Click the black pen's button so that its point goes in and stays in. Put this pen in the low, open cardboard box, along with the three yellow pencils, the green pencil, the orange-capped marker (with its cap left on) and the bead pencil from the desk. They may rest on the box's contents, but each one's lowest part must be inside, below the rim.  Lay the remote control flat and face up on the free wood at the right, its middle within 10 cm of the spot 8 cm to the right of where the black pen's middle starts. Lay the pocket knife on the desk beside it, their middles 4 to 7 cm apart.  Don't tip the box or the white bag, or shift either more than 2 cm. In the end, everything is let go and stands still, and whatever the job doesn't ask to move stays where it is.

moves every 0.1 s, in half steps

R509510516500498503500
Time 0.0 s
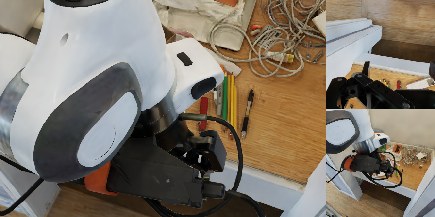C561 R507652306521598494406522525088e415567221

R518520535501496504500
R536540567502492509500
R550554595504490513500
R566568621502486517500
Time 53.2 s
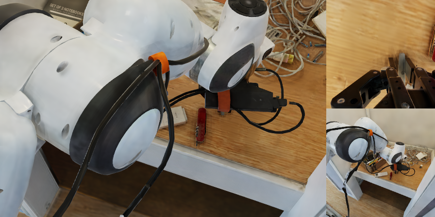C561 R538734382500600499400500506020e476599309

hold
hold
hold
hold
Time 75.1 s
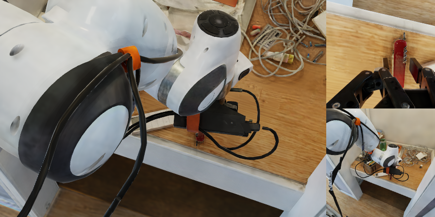C561 R524731367500600500401500513037e470585302

R505530506
R507520507
R507512507
R507510507
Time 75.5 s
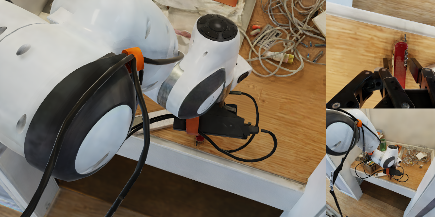C561 R524732368500600500401500513037e470586303

R505508506
R503508503
R500504500499502501463
R499500499499502501463
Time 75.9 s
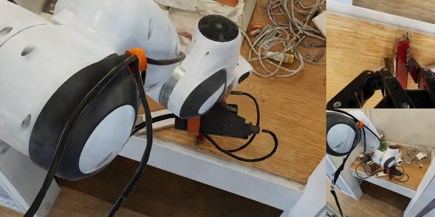C561 R525733368500600500401500514029e471587303

R497498497500500500466
R497498497500500500476
R497498497499500501481
R497498497499500501481
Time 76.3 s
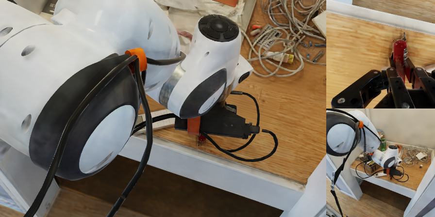C561 R525733368500600500401500514019e471587303

R497476497499500501481
R497454497
R531440507
R560428516
R590442522
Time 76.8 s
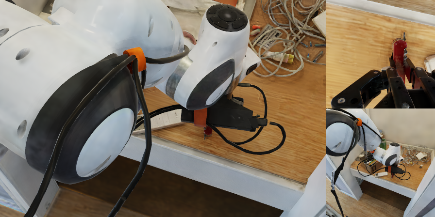C561 R530727371500600501401500515019e472586302

R606464525
R590502522
R567538520
R535556514
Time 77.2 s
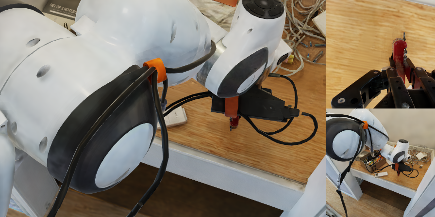C561 R543725373500600501401500515019e476590302

R514556512
R504544510
R502532509
R504516507
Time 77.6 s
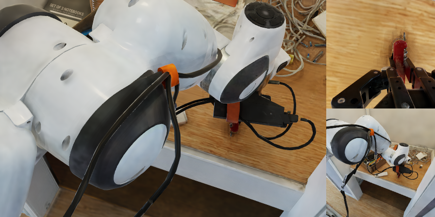C561 R543732373499600499401499515019e479596305

R505508506
R504502504
R504498504
R503498503
R503498503
